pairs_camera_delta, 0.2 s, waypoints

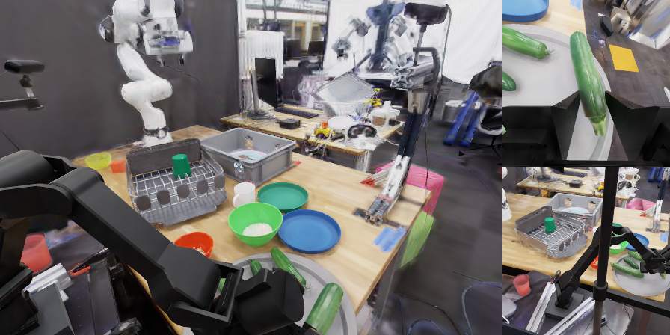R 92 290 425, 70 49 53, 59 2 -81, 35. Camera 511, -6 -90 -44

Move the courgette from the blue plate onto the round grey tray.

position x=-14 y=+9 z=-11 rotation rx=+1.2 ry=+2.2 rz=+1.1 grip=-11
